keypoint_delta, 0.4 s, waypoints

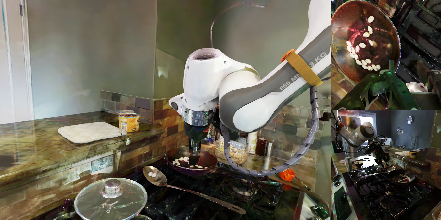R 104 261 596, 6 89 45, -11 45 -89, 39. Camera 413, 1 18 98, 100 -6 0

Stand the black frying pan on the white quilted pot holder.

R501572533502501499501501499
